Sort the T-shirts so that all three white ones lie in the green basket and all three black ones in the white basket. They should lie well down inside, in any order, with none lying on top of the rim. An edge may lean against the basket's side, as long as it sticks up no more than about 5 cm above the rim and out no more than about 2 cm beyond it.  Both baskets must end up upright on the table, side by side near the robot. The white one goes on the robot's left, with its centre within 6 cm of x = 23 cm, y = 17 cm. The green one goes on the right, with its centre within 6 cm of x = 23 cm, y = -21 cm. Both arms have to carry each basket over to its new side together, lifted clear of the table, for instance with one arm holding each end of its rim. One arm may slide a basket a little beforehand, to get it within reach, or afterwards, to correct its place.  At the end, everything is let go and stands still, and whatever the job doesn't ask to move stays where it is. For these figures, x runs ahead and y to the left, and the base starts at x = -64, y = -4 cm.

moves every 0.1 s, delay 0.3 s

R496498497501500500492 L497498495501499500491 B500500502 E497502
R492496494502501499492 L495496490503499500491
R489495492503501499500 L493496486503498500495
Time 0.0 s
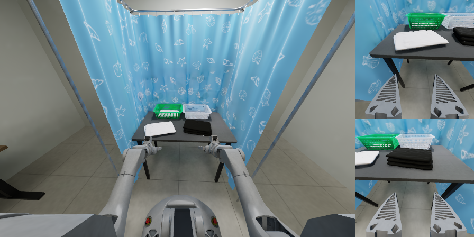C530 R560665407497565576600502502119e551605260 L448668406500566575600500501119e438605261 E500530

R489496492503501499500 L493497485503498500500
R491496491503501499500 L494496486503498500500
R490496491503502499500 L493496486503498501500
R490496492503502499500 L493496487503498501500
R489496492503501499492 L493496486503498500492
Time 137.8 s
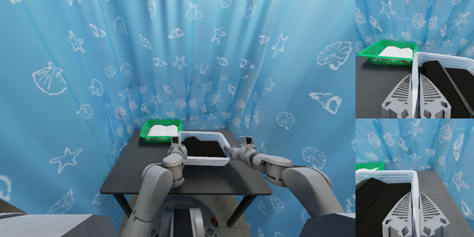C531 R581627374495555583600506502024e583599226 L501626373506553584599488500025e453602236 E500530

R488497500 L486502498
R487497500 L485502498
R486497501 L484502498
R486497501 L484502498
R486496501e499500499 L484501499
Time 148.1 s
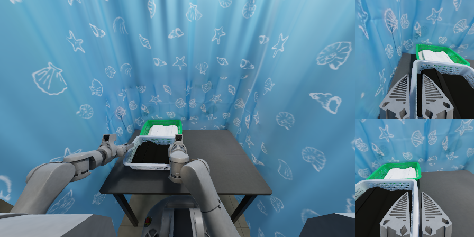C531 R498625376495554584600506502040e539597235 L417626375505554584599488502041e408586221 E500530

R504501512500501501500 L500499512
R504501513500500501506 L499500512500499501505
R502500515500500501506 L500501513500500501505
R502500516 L501500515
R502500516 L500499516
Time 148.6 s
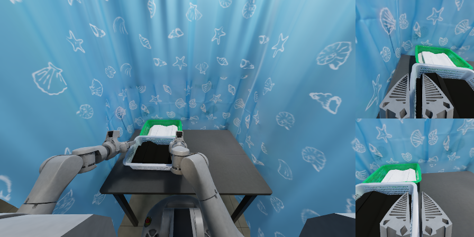C531 R499625383494554584600507502041e537596240 L418626382505554584599488502042e408587229 E500530

R503500516 L500499516
R502500516 L500499516
R502500516500500501500 L500499516
R502499513 L499499512
R502499514e506501513 L499499512
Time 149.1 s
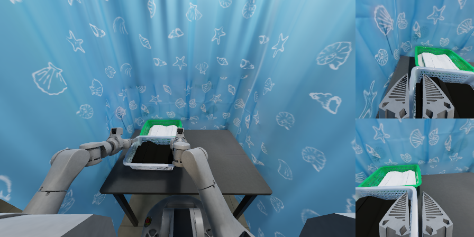C531 R499625390494554584600507502045e536596246 L419626389505554584599488501045e407587236 E500530

R502500515e506501514 L500500514
R506499518501501501500 L500499516
R505499517 L499499516
R504500517 L499499516
R503499517 L500498517
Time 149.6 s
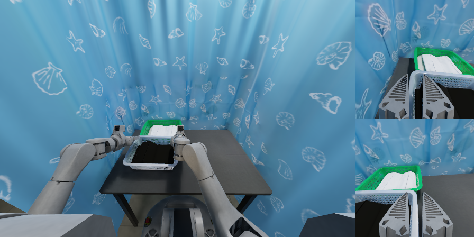C531 R499626397493555584600508503045e537596253 L419626395505554584599488501045e407587242 E500530

R502499517 L500497517
R502499513 L499497514
R502499513500501501506e507500513 L499497513501499501505
R502499515500501502506e508499515 L501498515501499501505
R506498518 L501498517e498495514
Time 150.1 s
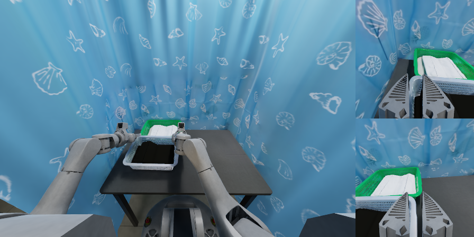C531 R500626404493554584600509503045e537595259 L420627402505555583599489501045e407587250 E500530

R505499517 L500497517e497494514
R504499517 L499496517
R503499517 L500497517
R502499517 L500497517
R502499513501500502500 L500497513
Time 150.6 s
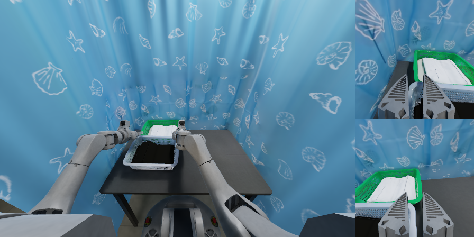C531 R501626411493554584599510502050e539594265 L420627409504555584599489502050e407585256 E500530

R502498513e508498512 L500497514
R504500515e508497514 L501498515
R506499518 L501497517
R503499517 L501497517
R503498517 L501497517
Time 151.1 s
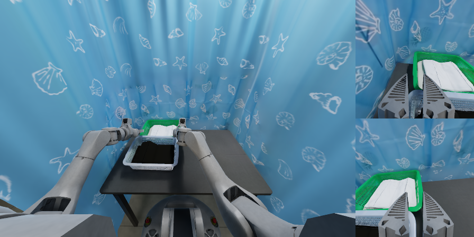C531 R501626418492554584599512502050e540592272 L420627417504555584599489502050e408584263 E500530

R503498517 L501497517
R503498516500501502500 L501497516
R503498513e506496512 L501497514
R502498512500500501505e507496511 L501497512501500500505
R505499513501500500505 L501498512501500500505
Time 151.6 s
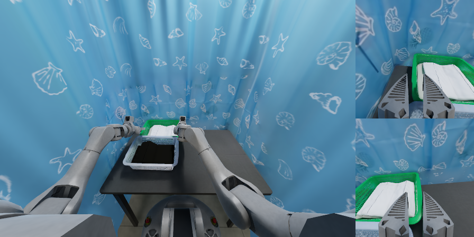C531 R502626425492554584599512502050e541589278 L421627424504555584599489502050e409582270 E500530

R503499512 L501498511
R503499510 L501498511
R503499510 L501498510
R503499509 L501498509
R503499509 L501498508
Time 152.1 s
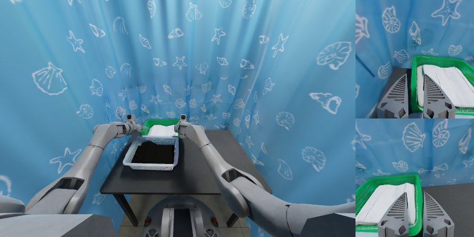C531 R502626430490554584599513503054e542587282 L421627428504555584599489502054e410580274 E500530

R503498508 L500498507
R503498507 L500498507
R502498507e505498506 L501498507
R503499507e506498507 L501498506
R505499507 L501499506
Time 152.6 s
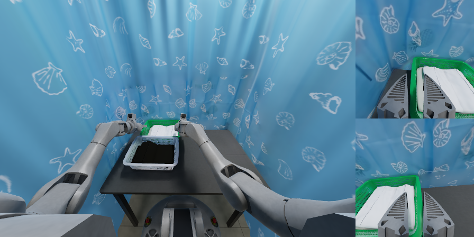C531 R502626433490554584599513503054e542586285 L422627432504554584599489502054e410579277 E500530

R503499507 L500499506
R501499506 L501499506
R500499506500500501500 L501498507
R500499506 L501498507
R500499506 L500498506
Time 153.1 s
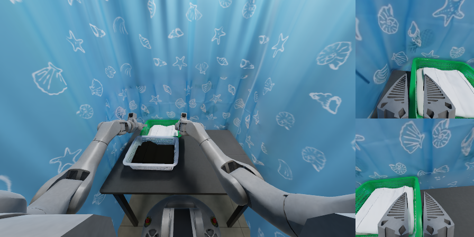C531 R503626436491554584599513502054e543584288 L422627434504554584599489502054e411577279 E500530

R501499505 L500499505
R501499504 L501499504
R501499502 L501498502
R501499501
R501499501
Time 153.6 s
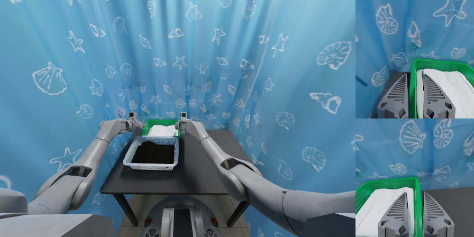C531 R503626438491554584599513503054e543583290 L422627436504554584599489502054e411576281 E500530

R501499501
hold
hold
hold
hold
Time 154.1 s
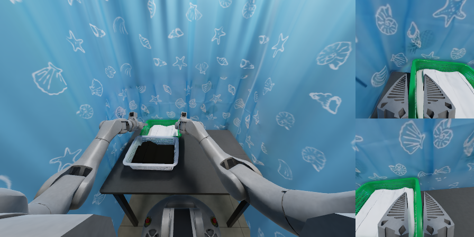C531 R503626438490554584599514503054e543583290 L422626437504554584599489502054e412576282 E500530

hold
R500506500 L499507501
R500512500500501501500 L499513501
R500516500 L499516500
R499517499 L499516500
R498515499 L499515500
R498510498 L499510500
R498509499 L499509500500501500500
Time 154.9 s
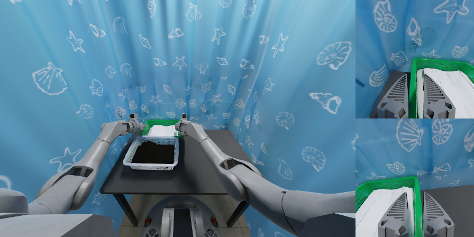C531 R503630439491554584599515501054e542583290 L422630438504554584599489502054e412577282 E500530

R498510499 L499510500
R499511499 L498511500
R499509499 L498510500
R498508499500501499500 L499509500
R498508499 L499507500
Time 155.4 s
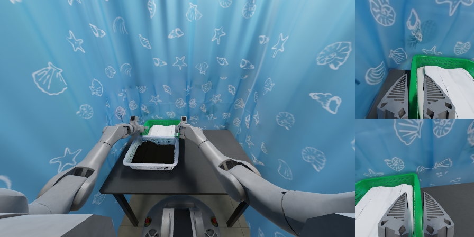C531 R503635439491554584599515501054e542583289 L422636438505554584599489501054e413577282 E500530

R498506499e504501501 L500507501
R499504501e505501502 L500506501
R503503502 L500504501
R500503501 L499504501
L499502501
